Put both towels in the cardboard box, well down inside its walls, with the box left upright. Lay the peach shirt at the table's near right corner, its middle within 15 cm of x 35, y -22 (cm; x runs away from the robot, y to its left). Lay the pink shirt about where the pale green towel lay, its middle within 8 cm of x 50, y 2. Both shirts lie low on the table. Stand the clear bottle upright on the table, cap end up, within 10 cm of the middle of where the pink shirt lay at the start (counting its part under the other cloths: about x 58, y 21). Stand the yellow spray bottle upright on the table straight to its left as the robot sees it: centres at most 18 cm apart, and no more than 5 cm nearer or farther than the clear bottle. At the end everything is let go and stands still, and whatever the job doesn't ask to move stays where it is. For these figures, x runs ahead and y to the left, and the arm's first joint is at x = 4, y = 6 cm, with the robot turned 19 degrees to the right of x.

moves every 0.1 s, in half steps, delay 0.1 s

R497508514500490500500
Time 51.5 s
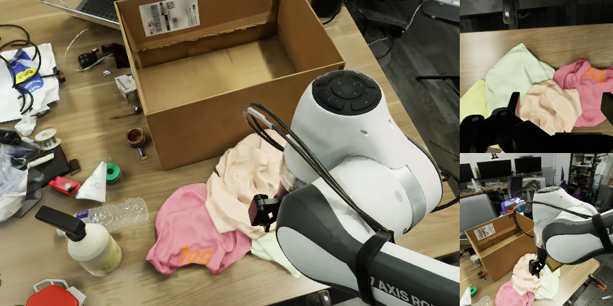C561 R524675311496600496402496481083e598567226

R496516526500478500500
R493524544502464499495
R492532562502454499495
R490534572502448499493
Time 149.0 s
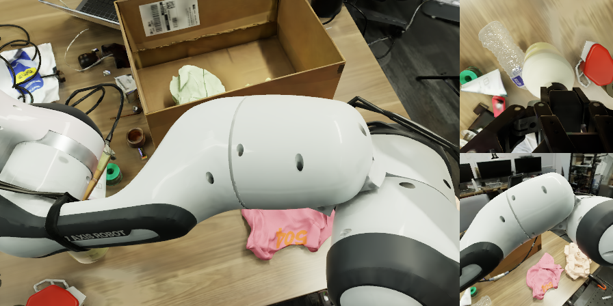C561 R422685319498600502465501406028e538598284

R514464483
R513464484
R511466484
R508472488
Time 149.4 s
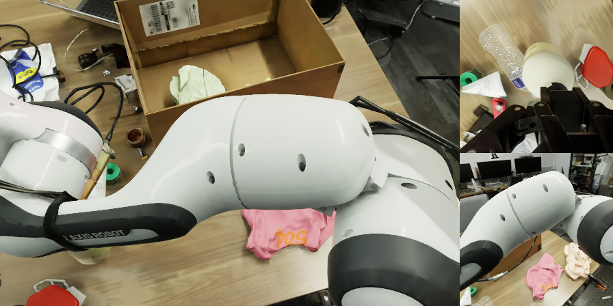C561 R423683318499600501465501406028e538598284

R506482493
R504496498
R501506502
R501510502
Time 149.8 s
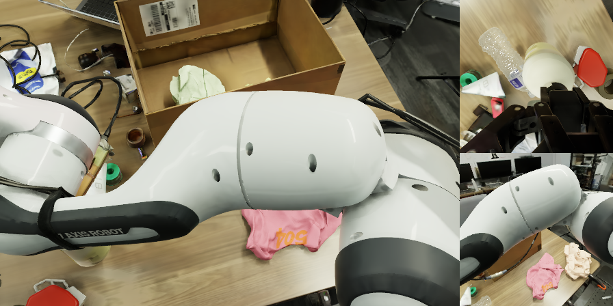C561 R424679317500600500465500406028e539596283

R501510502
R499510503
R499508503
R498506505
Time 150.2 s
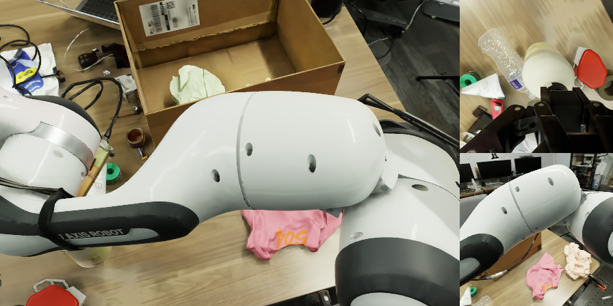C561 R424680316500600500465500406028e539596283

R497504503
R497502503
R494500502
R494500502
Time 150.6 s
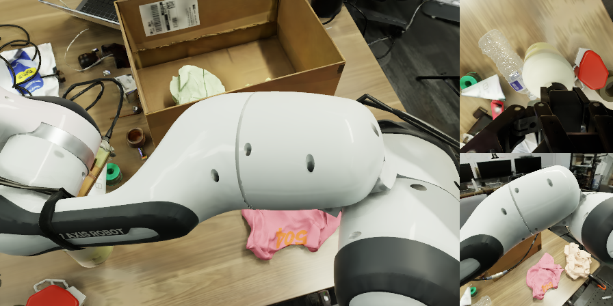C561 R425681317500600500465500406028e539596283

R494498502
R494498502
R496500502
hold
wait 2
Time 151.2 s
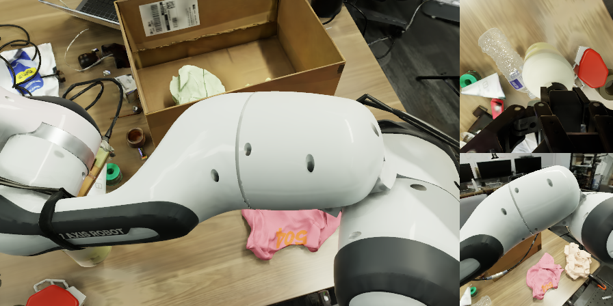C561 R424681317500600500465500406028e539596283

hold
R511502500500510500490
R523504499501522502490
R540506498500536500490
R558504493502548499490
R571498489501554497490
R579494486503556497490
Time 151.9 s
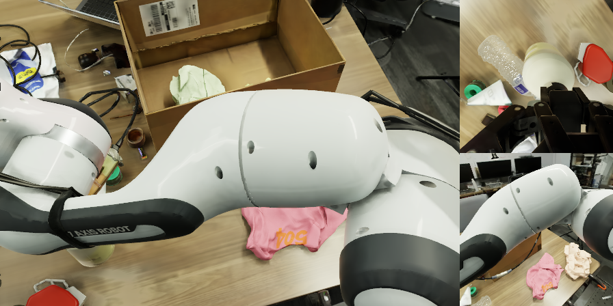C561 R426683318498600499451498413028e541594283

R582492484503558497490
R582492484503558497490
R582494484504558498490
R582496484504558498490
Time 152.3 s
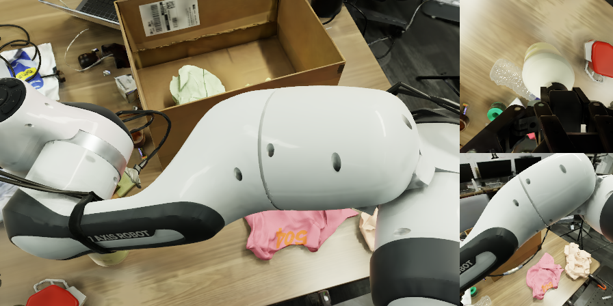C561 R433683317499600499432499427028e545589281

R582496484502560499490
R582496482501560497490
R582496482501560497490
R580496483501558497490
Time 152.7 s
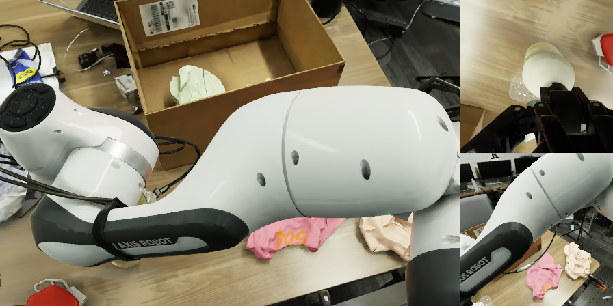C561 R441684316499600500414499448028e551583278

R579496481502558499490
R579496481502558499490
R579496481504558498490
R579496481504558498490
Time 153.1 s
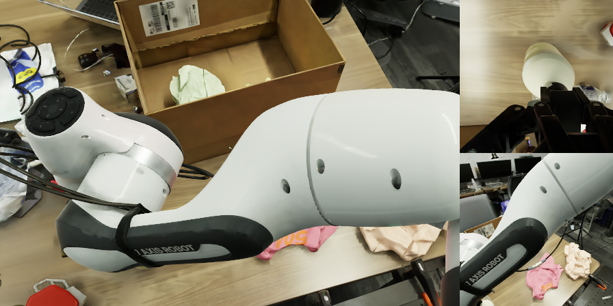C561 R450685316499600500403499477028e556578274

R577502482502556499490
R576508480502554499490
R559526481502540499490
R545536483502526499490
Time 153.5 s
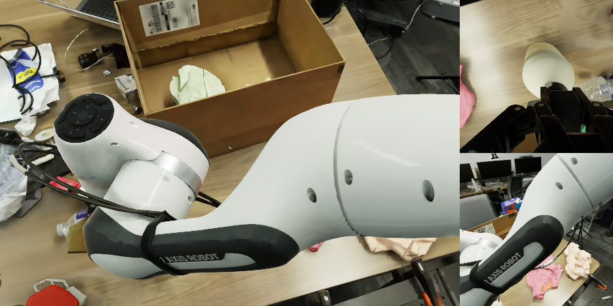C561 R458687315500600500400500503028e560575271

R531540482501516497490
R522530486501510497490
R515526489502508499490
R509524492
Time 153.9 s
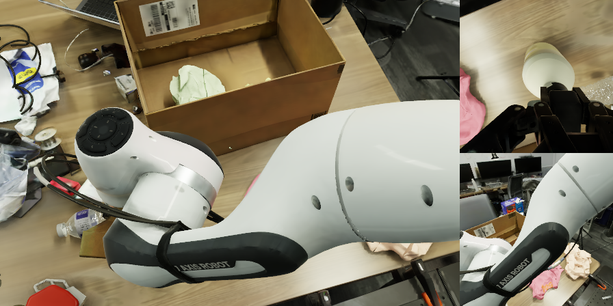C561 R462693314500600500401500510028e561574271

R508524492
R505524491
R505520491
R506518493
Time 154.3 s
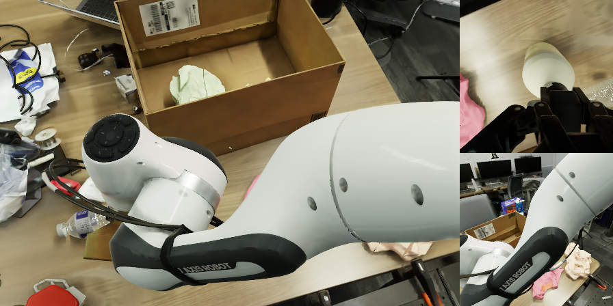C561 R463696314499600500401499512028e561575271

R506518493
R506520493
R506514493503502497540
R508514492503500497540
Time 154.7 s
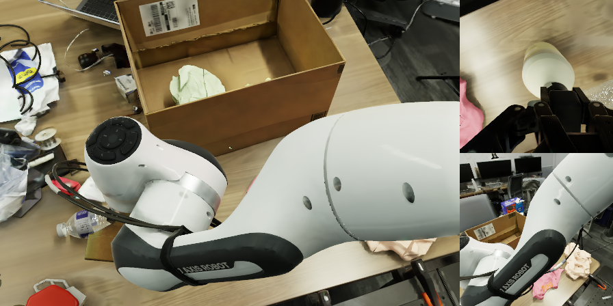C561 R462697314499600500401499512028e560575272

R508514492503500497540
R509514492502500495540
R511514491502500495532
R511514491502500495523
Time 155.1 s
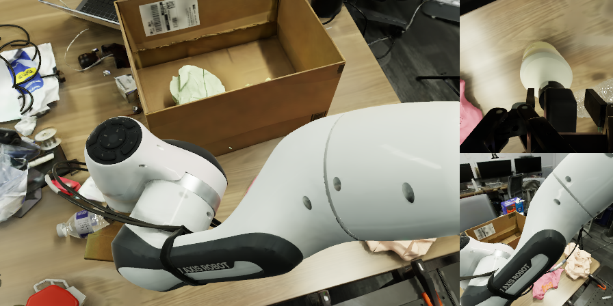C561 R462697314498600500401498512054e560575272

R509514492502502495514
R508512494502502495505
R506508498
R504502500
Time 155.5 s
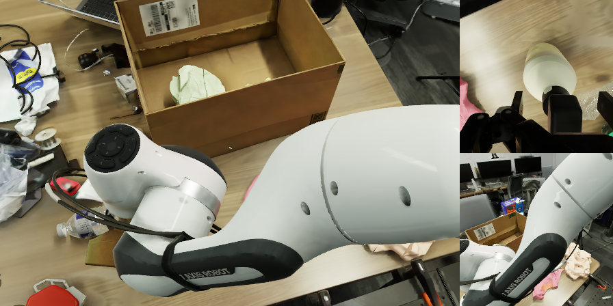C561 R463699313500600501401500512077e559575272

hold
hold
hold
hold
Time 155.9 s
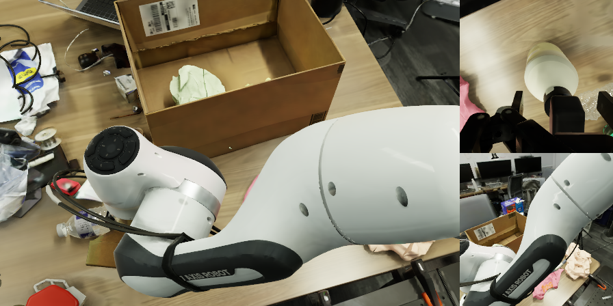C561 R463699313501600501401500513077e559575272

hold
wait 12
R500470500
R499438503502500499500
R488396503503506501500
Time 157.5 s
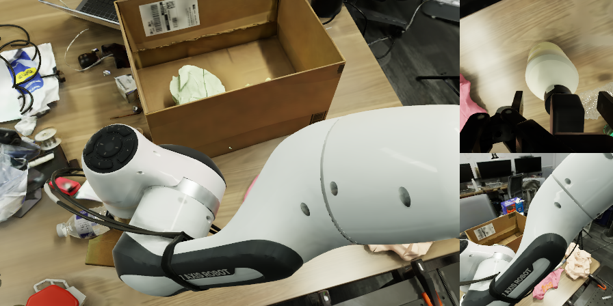C561 R463698313501600501401501513077e560575271

R477366503503512503500
R451394503508526508500
R430434504508538509500
R415482504511546510500
